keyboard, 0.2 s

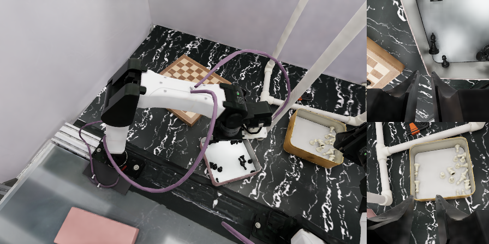R 444 478 223, 38 43 82, 86 16 -49, 30. L 124 613 300, 17 96 24, 0 24 -97, 16. Camera 712, 1 87 49, 100 -1 0

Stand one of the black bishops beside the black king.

R> r1 x1 L> d13 f9 s7 k1 e2 j3 x1
